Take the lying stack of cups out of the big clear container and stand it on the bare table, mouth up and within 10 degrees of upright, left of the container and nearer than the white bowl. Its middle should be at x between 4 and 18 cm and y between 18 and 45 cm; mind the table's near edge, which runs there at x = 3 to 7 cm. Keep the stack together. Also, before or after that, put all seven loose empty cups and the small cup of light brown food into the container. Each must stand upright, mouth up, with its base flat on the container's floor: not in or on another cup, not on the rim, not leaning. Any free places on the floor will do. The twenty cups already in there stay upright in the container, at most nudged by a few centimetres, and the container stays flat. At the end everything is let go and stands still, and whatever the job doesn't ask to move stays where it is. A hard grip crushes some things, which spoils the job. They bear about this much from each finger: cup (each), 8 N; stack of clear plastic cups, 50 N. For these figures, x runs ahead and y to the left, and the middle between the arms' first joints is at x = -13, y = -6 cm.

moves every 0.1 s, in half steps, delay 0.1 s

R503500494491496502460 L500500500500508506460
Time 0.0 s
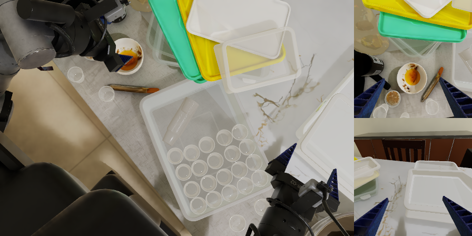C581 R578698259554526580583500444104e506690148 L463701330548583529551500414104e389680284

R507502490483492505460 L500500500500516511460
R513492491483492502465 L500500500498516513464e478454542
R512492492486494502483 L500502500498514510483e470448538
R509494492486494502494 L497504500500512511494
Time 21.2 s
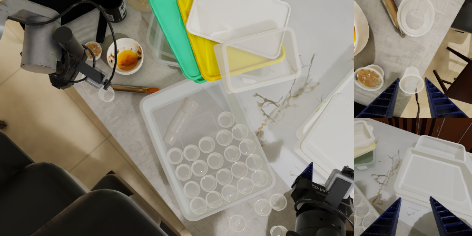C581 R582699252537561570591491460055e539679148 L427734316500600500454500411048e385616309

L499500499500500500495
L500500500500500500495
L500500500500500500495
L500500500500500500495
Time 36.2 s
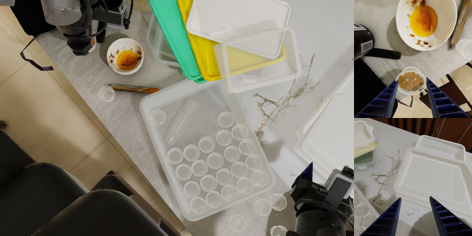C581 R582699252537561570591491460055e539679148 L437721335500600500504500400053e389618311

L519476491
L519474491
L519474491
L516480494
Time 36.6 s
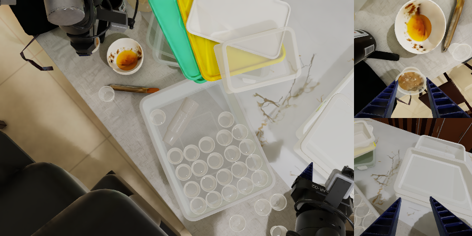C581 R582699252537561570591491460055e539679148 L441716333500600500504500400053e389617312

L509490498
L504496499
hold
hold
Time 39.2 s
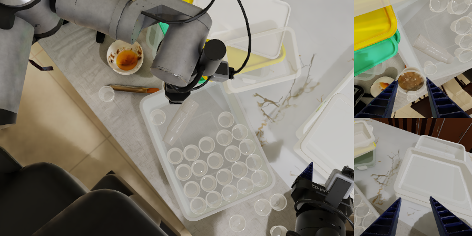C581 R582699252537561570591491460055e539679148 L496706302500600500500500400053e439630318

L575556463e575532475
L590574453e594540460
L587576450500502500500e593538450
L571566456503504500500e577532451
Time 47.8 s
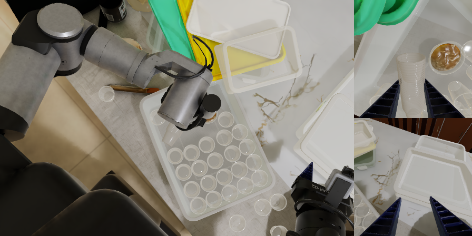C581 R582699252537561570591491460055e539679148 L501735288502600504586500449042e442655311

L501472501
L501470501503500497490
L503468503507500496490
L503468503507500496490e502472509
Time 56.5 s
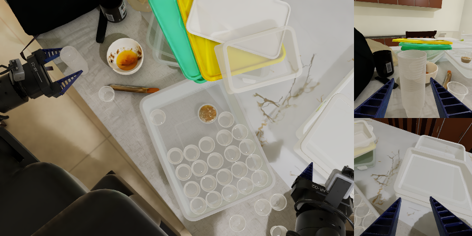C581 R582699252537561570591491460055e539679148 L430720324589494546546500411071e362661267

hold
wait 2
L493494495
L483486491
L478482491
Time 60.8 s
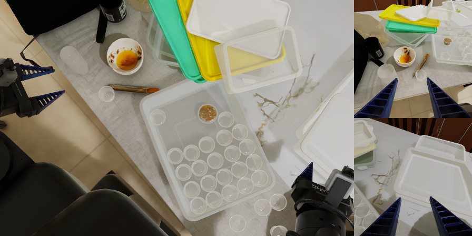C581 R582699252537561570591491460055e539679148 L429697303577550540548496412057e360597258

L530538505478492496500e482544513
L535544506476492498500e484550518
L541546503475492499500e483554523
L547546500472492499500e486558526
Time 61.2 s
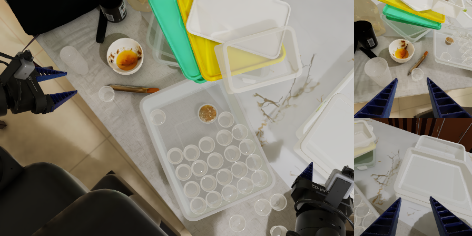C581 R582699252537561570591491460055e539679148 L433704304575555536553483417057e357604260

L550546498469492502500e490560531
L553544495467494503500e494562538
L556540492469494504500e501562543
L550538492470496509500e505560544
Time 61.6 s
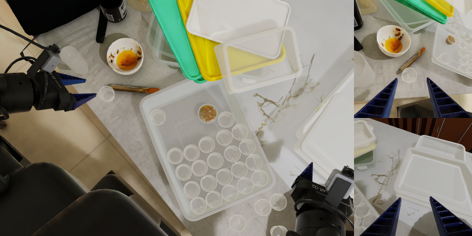C581 R582699252537561570591491460055e539679148 L443716303571565526560463429057e355617268

L549532491473496512500e511554550
L543526490475498515500e516550553
L537520490477498516500e521544552
L531514493479496519500e525538553
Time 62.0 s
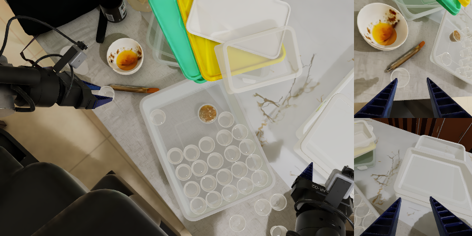C581 R582699252537561570591491460055e539679148 L451723301563577513566456440057e357628277

L523510498484496521500e528532551
L517504501489496521500e529524549
L508500506492496521500e529518546
L504494507495496521500e529514541
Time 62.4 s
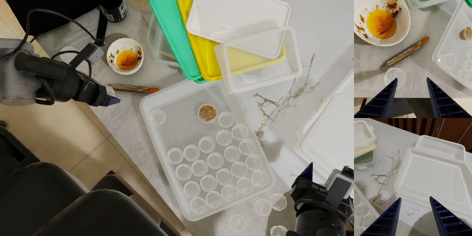C581 R582699252537561570591491460055e539679148 L454725300550587506576460448057e362634287

L500492511496494520500e527510538
L498490513499496517500e526504534
L495490515501496516500e523502528
L495490513501496513500e519502523
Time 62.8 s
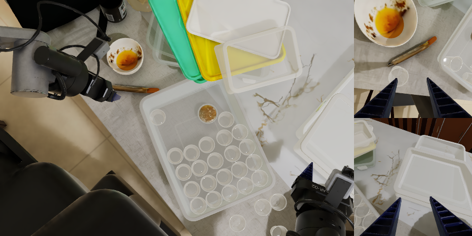C581 R582699252537561570591491460055e539679148 L454724302536593506583470452057e367636294

L495492510501496510500e515500516
L497494506503498506500e509498510
Le504498504
hold
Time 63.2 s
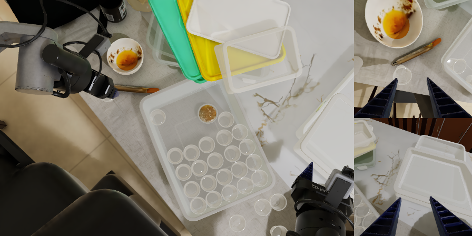C581 R582699252537561570591491460055e539679148 L453723304531595507585476454057e370636297

hold
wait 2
L498504504500500503500e503506503
L493510507500502508500e510520507
L488518508498504515500e519538512
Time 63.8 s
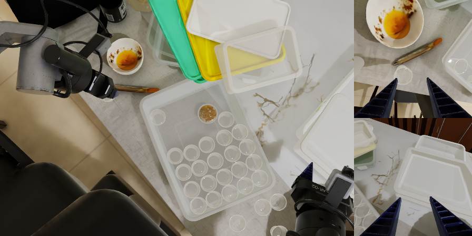C581 R582699252537561570591491460055e539679148 L452723304529595507586478453057e371637298

L490522504495508521500e532552520
L492522500493512525500e546556526
L494518497495516527500e554552529
L499510496496520525500e557544529
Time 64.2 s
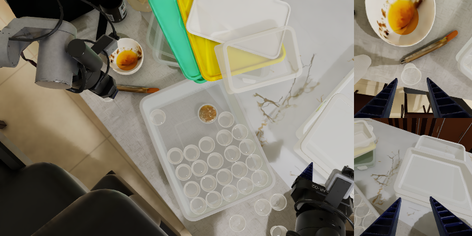C581 R582699252537561570591491460055e539679148 L449728305512599503585491448057e378646301

L503504494496518520500e551532523
L503500497498512513500e533518516
L501500499498506504500e514508506
hold
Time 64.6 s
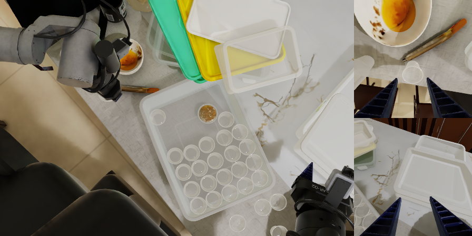C581 R582699252537561570591491460055e539679148 L449728304500600501580500439057e386652306

hold
hold
hold
L503512497500500500495
L501524499500500500495
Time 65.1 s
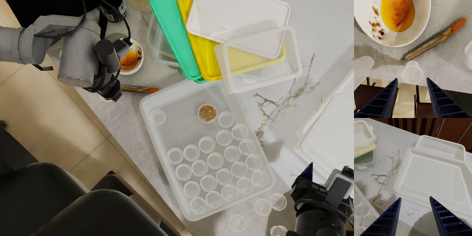C581 R582699252537561570591491460055e539679148 L449729304500600500579500439056e386653306

L501530499499500501495
L500530500
L503518500e503496503
L500506500500500500495e500490506
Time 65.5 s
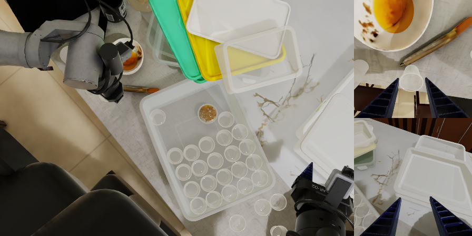C581 R582699252537561570591491460055e539679148 L449734304500600500579500439051e387656305

L500500503501500499495
L500500500500500500495
L499500501500500500495
L499500501500500500495
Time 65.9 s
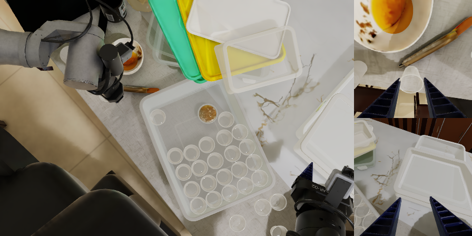C581 R582699252537561570591491460055e539679148 L449735304500600500579500439046e387655305

L500500500500500500495
L500500500500500500495
L500500500500500500495
L500500500500500500495
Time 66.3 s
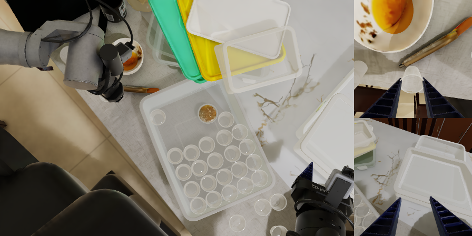C581 R582699252537561570591491460055e539679148 L449735304500600500579500439041e387655305

L500500500500500500495
L500488500500500500508
L500476500
L501474501
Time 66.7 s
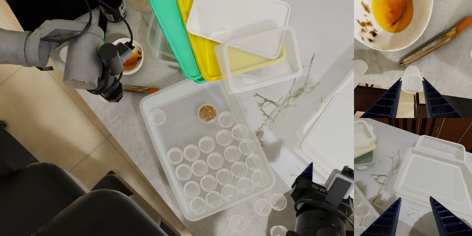C581 R582699252537561570591491460055e539679148 L449733304500600499579500439040e387654306

L501474501
L501472501
L501468501e501468513
L501468501e501464513
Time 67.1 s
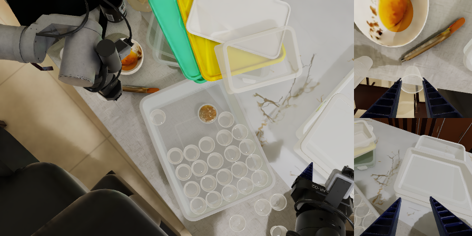C581 R582699252537561570591491460055e539679148 L449729304500600499579500439040e387651307

L501478501
L501478501
L500472500
L501470501
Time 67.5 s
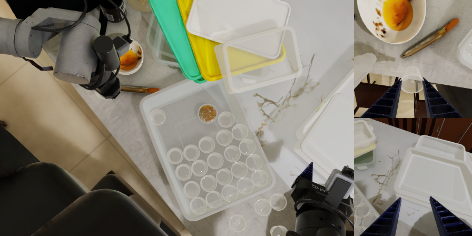C581 R582699252537561570591491460055e539679148 L449723304500600499579500439040e387646308

L501470501
L501476501e502468509
L511482500e511476512
L520484498
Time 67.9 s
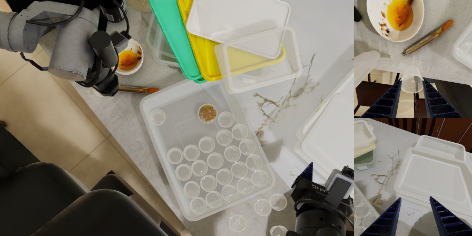C581 R582699252537561570591491460055e539679148 L450717304500600500579500439040e388642310

L524482497
L524482497
L524484497
L520486495e524484514
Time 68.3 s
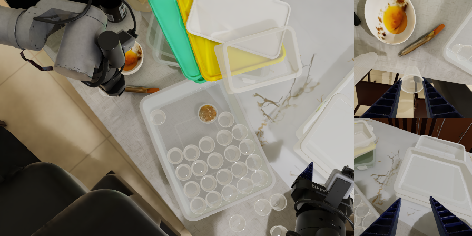C581 R582699252537561570591491460055e539679148 L454714303500600500579500439040e392642312

L520486495e524478514
L521484499
L524484497
L524484497
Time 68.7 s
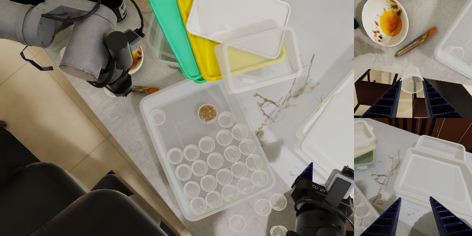C581 R582699252537561570591491460055e539679148 L458711302500600500579500439040e397640315

L524484497e528482512
L521486497e525474512
L511492500
hold
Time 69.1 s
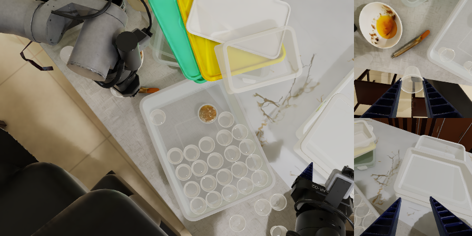C581 R582699252537561570591491460055e539679148 L462708301500600500579500439040e401638317

hold
hold
L506502500500496500500e504502502
L518506499499488499500e515508502
L538514497497478497500e530516505
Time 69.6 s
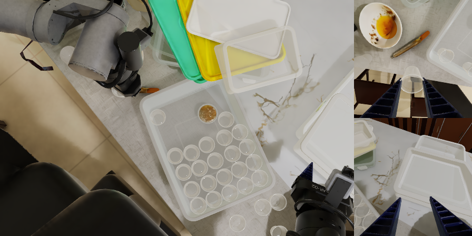C581 R582699252537561570591491460055e539679148 L464708301500600500581500441040e403638317

L555520495497468497500e546522506
L565526491497460500500e558526507
L570528490497458500500e566524504
L573528490500458500500e569522501
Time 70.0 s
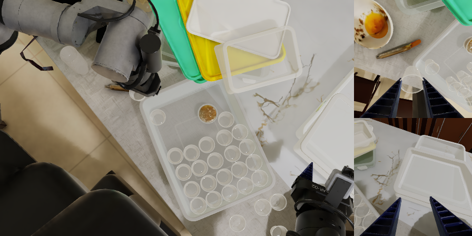C581 R582699252537561570591491460055e539679148 L475713300502600498593498464040e412642318

L570528490501460501500e572518499
L563526488503464503500e568514497
L553522489503468503500e560508494
L540516490503476503500e547506495
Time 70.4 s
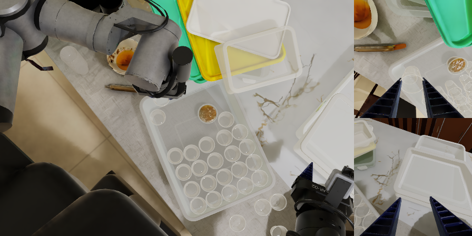C581 R582699252537561570591491460055e539679148 L489718297501600499600499492040e425646318

L524510497503486503500e528502496
L508504500e511500498
hold
hold
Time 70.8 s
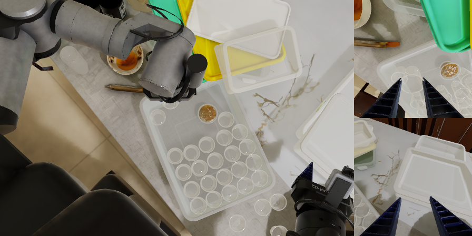C581 R582699252537561570591491460055e539679148 L493720296500600500600500501040e431647317

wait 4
L500512500
L500524500
L499532499
L500530500
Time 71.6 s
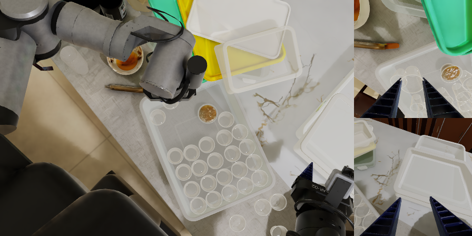C581 R582699252537561570591491460055e539679148 L493723297500600500600500501040e431648317

L500520500
L500520500
L501526499
L500532497
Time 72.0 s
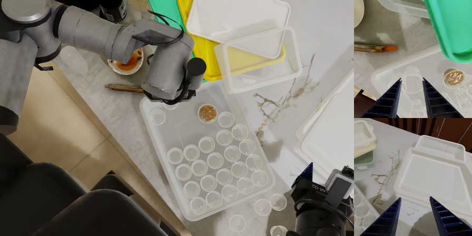C581 R582699252537561570591491460055e539679148 L493727297500600500600500501040e431650316

L499530499
L499520499
L499514499
L501514499
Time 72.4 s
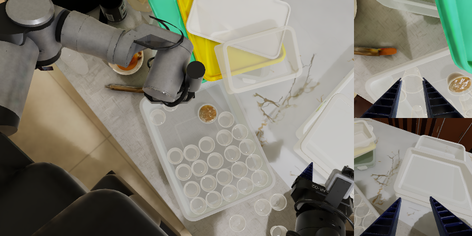C581 R582699252537561570591491460055e539679148 L493732297499600500600501501040e431652315

L501510499499502499514
L501504499499502499507
hold
hold
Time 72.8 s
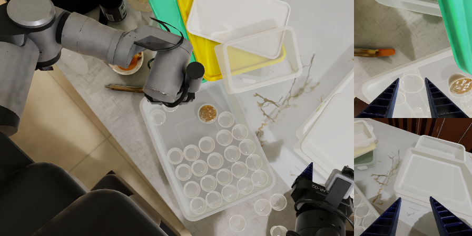C581 R582699252537561570591491460055e539679148 L493734297500600500600500500049e431653315

hold
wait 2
L500488500
L500476500
L501468499
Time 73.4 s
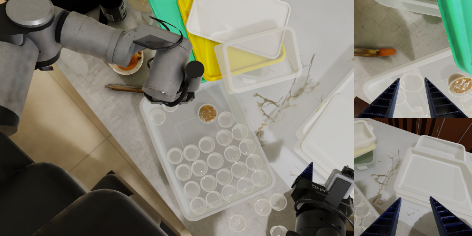C581 R582699252537561570591491460055e539679148 L493732297500600500600500500048e431652315

L501468499
L500470500
L500470500
L500468500
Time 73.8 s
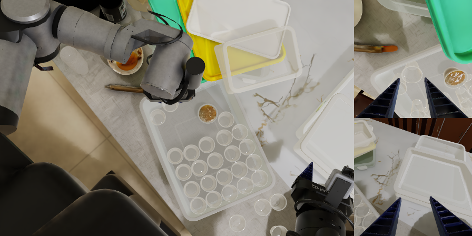C581 R582699252537561570591491460055e539679148 L493727297500600500600500500048e430650316

L501468499e504472507
L501468499e504470507
L501470501
L500482500
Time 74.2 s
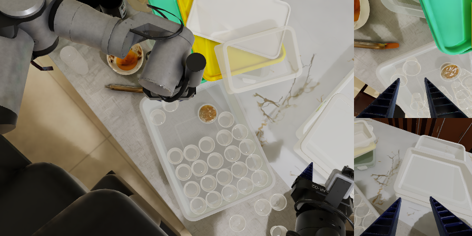C581 R582699252537561570591491460055e539679148 L493720297500600499600500500048e431645317

L500494500
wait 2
Le500500500
L497498500499504499500e494502500
L497498500496508496500e484506501
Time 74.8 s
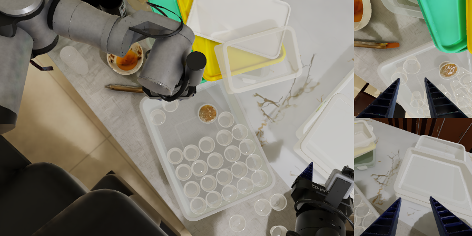C581 R582699252537561570591491460055e539679148 L493719297501600500600499500048e430644318

L494496500495512494500e476510500
L493496501493514490500e467512500
L490494507493518487500e459512500
L487492509493522487500e453512500
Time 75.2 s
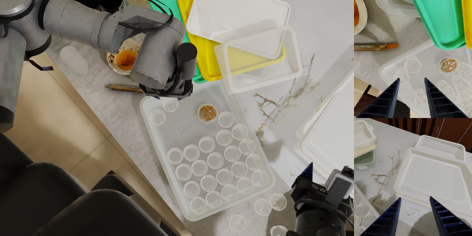C581 R582699252537561570591491460055e539679148 L492718298506600496599494491048e425646318

L487490512495524486500e451512497
L484488518498524483500e444510495
L478486523501526483500e438508492
L475484526504528483500e437504490
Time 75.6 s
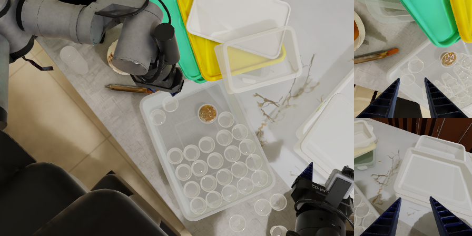C581 R582699252537561570591491460055e539679148 L488716301515599492595483473048e414648317

L472484529505530482500e437500488
L468482533509530483500e434496485
L463480537513530485500e437492485
L463478537516534485500e440488482
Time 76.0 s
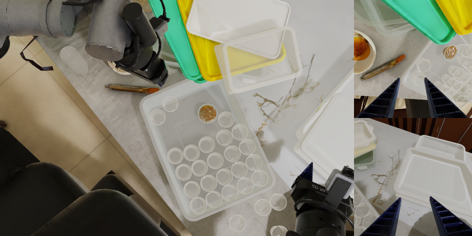C581 R582699252537561570591491460055e539679148 L482712307525597493584475452048e402647314

L462478535519534488500e443484482
L460478534520534492500e448482482
L462476532521534494500e453478481
L463476531521534494500e455476481
